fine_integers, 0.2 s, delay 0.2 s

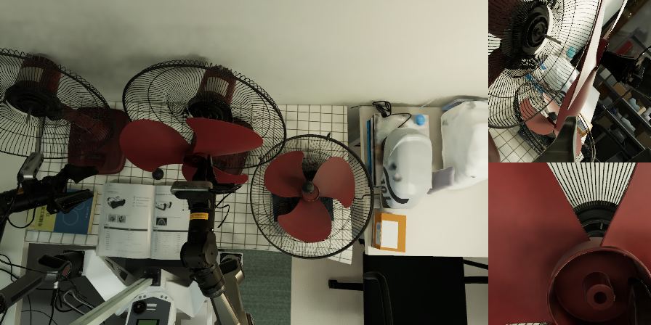R 324 -254 478, 96 -1 -26, 1 -100 7, 5. L 267 29 482, 28 -96 -5, -71 -24 67, 80. Camera 210 -347 1213, 15 0 -99, 2 -100 0
32391,-25371,47785,24564,838,18722,540,26693,2906,48168,16223,-4625,8620,8025

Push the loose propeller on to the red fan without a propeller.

27338,-23205,48451,29335,-4097,20283,0,23899,3462,47116,16536,1957,2373,7956
